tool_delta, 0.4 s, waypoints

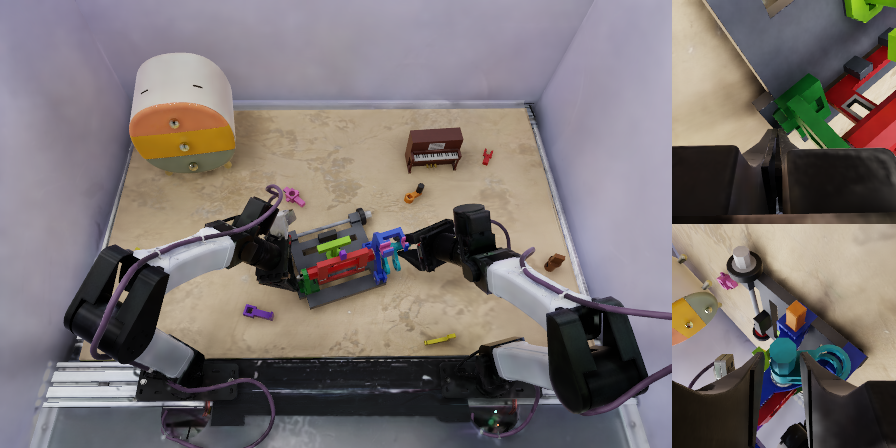R 152 881 439, -49 68 55, 24 70 -67, 30. L -89 927 365, 50 86 11, 87 -49 -10, 0. Camera 966, 0 87 49, 100 0 0

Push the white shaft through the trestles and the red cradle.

R500500499500500500499 L504509506500500500500
